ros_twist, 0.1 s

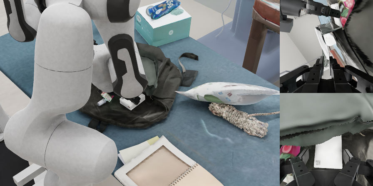R 416 8 44, 53 6 -85, 11 -99 0, 68. L 444 181 135, 43 -89 -16, 28 30 -91, 11. Camera -249 -767 999, 50 54 -68, 73 -68 0

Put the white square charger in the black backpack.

right_twist: {linear: {x: -0.062, y: -0.010, z: 0.100}, angular: {x: 0.00, y: 0.00, z: 0.00}}
right_gripper: {position: 0.068}
left_twist: {linear: {x: 0.000, y: 0.000, z: 0.000}, angular: {x: 0.00, y: 0.00, z: 0.00}}
left_gripper: {position: 0.000}
